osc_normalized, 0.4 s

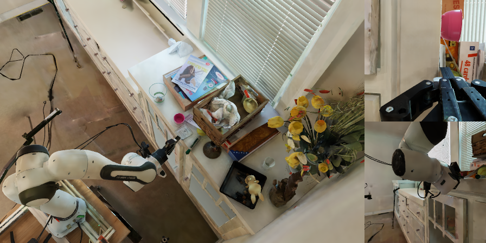R 619 -236 9, 99 1 -12, 12 1 99, 2. Camera 239 -595 1245, 34 29 -89, 66 -75 0

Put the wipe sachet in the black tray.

[-0.254, -0.060, 0.313, 0.008, 0.009, -0.002, 1.00]
